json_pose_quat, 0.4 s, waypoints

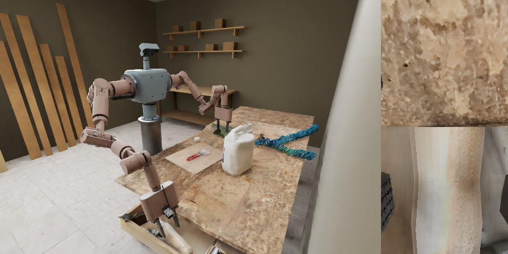R 646 -549 -19, 34 0 -94, -27 -96 -9, 64. L 454 352 105, 0 0 -100, 97 -23 0, 82. Camera 1063 -1011 662, -53 78 -34, 83 56 0
{"right": {"position": [0.646, -0.549, -0.019], "rotation": [0.023, -0.975, 0.141, -0.173], "gripper": 0.064}, "left": {"position": [0.454, 0.352, 0.105], "rotation": [0.000, -0.785, -0.620, 0.000], "gripper": 0.082}}

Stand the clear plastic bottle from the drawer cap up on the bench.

{"right": {"position": [0.660, -0.548, -0.059], "rotation": [0.026, -0.974, 0.143, -0.173]}, "left": {"rotation": [0.001, -0.785, -0.620, 0.001]}}
